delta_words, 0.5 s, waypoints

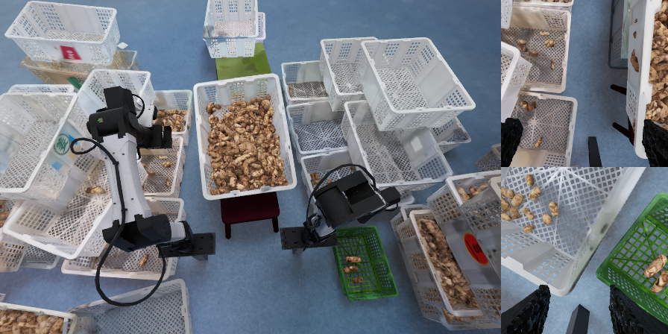R 401 924 296, 12 96 25, 62 13 -77, 49. L -318 607 423, -3 90 43, 100 1 5, 94. Camera 1214, -2 88 47, 100 2 0

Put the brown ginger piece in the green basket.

R left 116 up 145 away 103 tipaway 3 ccw 26 tipleft 2 open 1 L right 0
